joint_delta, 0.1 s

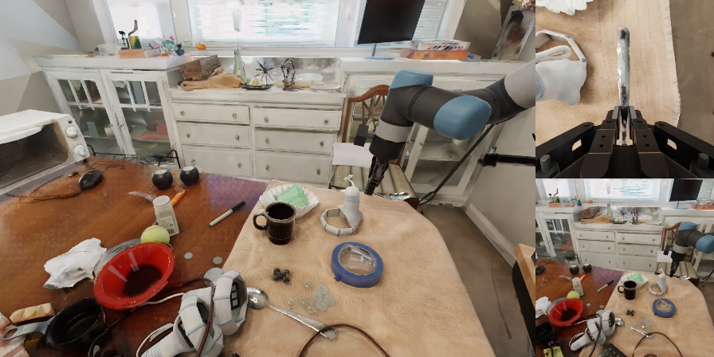R joints -217 -75 121 -139 -86 -46, 488 -182 77, 9 2 -100, 15 -99 0, 10. Camera 437 448 451, 45 -73 -52, -85 -52 -1

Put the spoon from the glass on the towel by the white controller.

R488553539408497495490
